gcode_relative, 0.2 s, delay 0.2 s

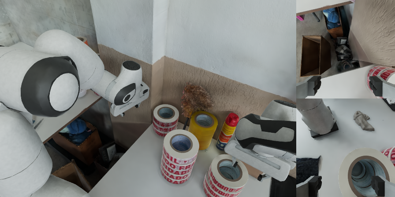R 306 -266 219, -27 10 -96, 37 93 0, 77. L 499 253 213, 12 13 -98, 82 -57 3, 75. Camera -126 -6 873, 73 19 -66, 26 -97 0

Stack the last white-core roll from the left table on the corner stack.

T1 G91 G1 X0.0 Y0.0 Z0.0 A0.0 B0.0 C0.0 S78.0
T2 G91 G1 X18.8 Y47.5 Z17.8 A-0.4 B-0.2 C0.1 S77.6
